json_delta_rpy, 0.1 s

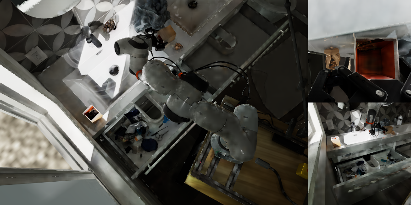R 588 -367 43, -38 -79 -49, 87 -49 11, 84. Camera 266 345 1240, 14 -26 -95, -88 -48 0

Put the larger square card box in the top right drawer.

{"arm": {"position": {"x": -0.9, "y": 0.7, "z": 0.2}, "rotation": {"roll": 0.2, "pitch": -0.2, "yaw": 0.0}, "grip": 0.52}}
